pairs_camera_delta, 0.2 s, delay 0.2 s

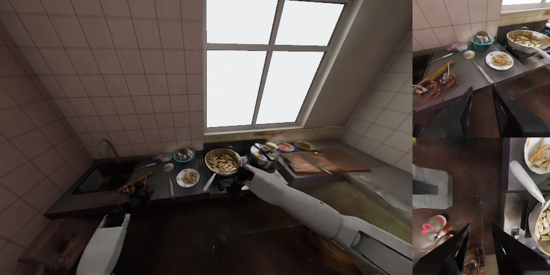R 139 343 691, -27 78 56, -12 -61 79, 42. L -348 331 701, 17 -9 98, 98 12 -16, 39. Base. Camera 870, 0 -86 -51

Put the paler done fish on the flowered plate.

R: position x=-23 y=-4 z=+3 rotation rx=-2.4 ry=-6.0 rz=-7.1 grip=+1 | L: position x=-9 y=-10 z=-7 rotation rx=+1.5 ry=+1.8 rz=-0.3 grip=+1 | base forward=+0 left=+0 turn_left=+0.1
